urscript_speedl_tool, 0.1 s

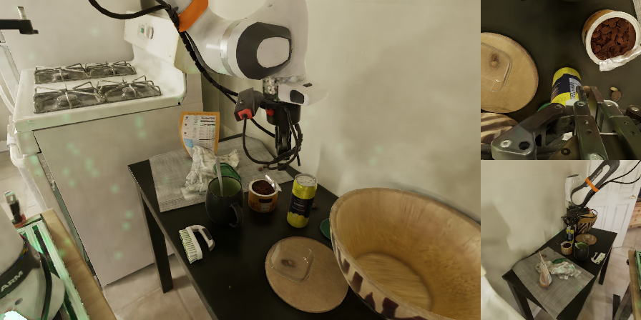R 116 334 518, 10 99 -3, 8 2 100, 10. Camera 512, 2 53 85, 100 -4 0

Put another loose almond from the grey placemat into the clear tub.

speedl(in_tool([-0.014, -0.142, 0.034, 0.07, -0.01, 0.39]), a=5)
rq_move(255)
